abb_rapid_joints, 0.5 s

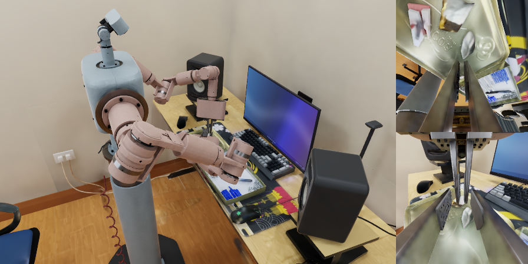R joints -35 92 -16 -84 -29 39 96, 438 118 103, 56 79 -26, 82 -58 -1, 30. L joints -134 -97 135 -77 -43 108 -110, 455 140 93, -15 -22 -96, 81 -58 0, 6. Camera -72 -994 953, 31 76 -56, 93 -38 0
T_ROB_R: MoveAbsJ [-35.1,91.7,-15.7,-83.6,-29.4,39.0,96.2], vmax, fine, tool0;
T_ROB_R: g_MoveTo 30.0;
T_ROB_L: MoveAbsJ [-133.8,-96.6,134.8,-77.4,-43.1,107.7,-109.7], vmax, fine, tool0;
T_ROB_L: g_MoveTo 6.1;

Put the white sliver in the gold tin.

T_ROB_R: MoveAbsJ [-34.6,84.6,-17.9,-97.8,-29.3,46.3,93.9], vmax, fine, tool0;
T_ROB_R: g_MoveTo 30.4;
T_ROB_L: g_MoveTo 3.6;
